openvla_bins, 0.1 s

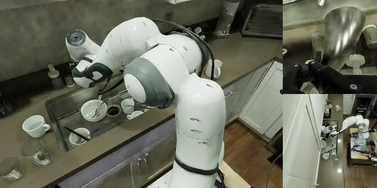R -311 -137 937, -22 19 96, -94 23 -26, 87. Camera 705, 0 -73 -69

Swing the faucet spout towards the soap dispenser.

128 128 128 128 128 128 254
